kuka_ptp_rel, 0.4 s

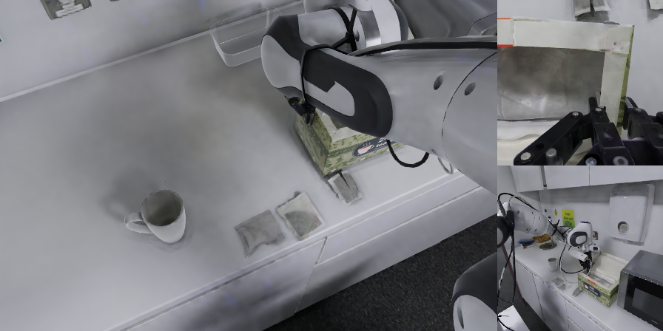R joints -7 11 -1 -110 1 120 -8, 591 -82 103, -2 -1 -100, 0 100 -1, 20. Camera 178 233 785, 46 -20 -86, -40 -92 0

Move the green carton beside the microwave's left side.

PTP_REL {A1 -0.01, A2 0.18, A3 -0.03, A4 0.30, A5 0.13, A6 -0.49, A7 0.18}
GRIP(0.8)
